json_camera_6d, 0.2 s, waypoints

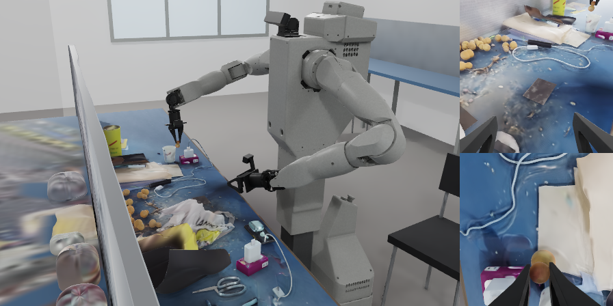R -261 -60 2268, 12 99 10, -96 14 -24, 17. L 20 112 1826, -79 5 61, 57 -27 77, 68. Camera 879, 0 -94 -34
{"right": {"position": [-0.261, -0.060, 2.268], "rotation": [0.252, 0.072, -0.965, -0.961, 0.139, -0.241], "gripper": 0.017}, "left": {"position": [0.020, 0.112, 1.826], "rotation": [-0.208, -0.960, -0.187, 0.575, -0.274, 0.771], "gripper": 0.068}}

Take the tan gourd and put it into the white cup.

{"right": {"position": [-0.281, -0.078, 2.315], "rotation": [0.227, 0.173, -0.959, -0.971, 0.121, -0.208], "gripper": 0.014}, "left": {"position": [0.020, 0.113, 1.827], "rotation": [-0.206, -0.960, -0.191, 0.569, -0.276, 0.775], "gripper": 0.069}}
